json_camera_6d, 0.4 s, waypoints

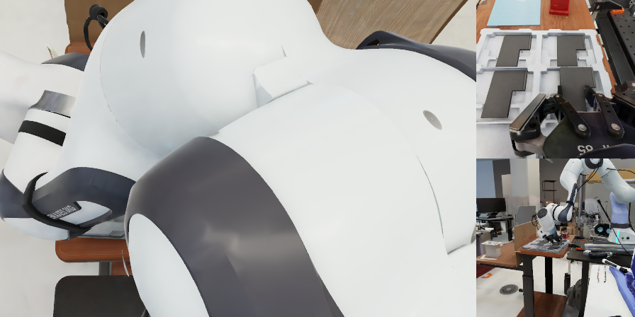R -78 36 883, 56 34 76, 0 91 -41, 43. Camera 851, 16 -39 -91
{"arm": {"position": [-0.078, 0.036, 0.883], "rotation": [0.828, -0.229, -0.511, -0.001, 0.912, -0.410], "gripper": 0.043}}

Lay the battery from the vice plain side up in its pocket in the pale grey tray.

{"arm": {"position": [-0.082, 0.037, 0.888], "rotation": [0.835, -0.226, -0.502, 0.001, 0.913, -0.408], "gripper": 0.003}}
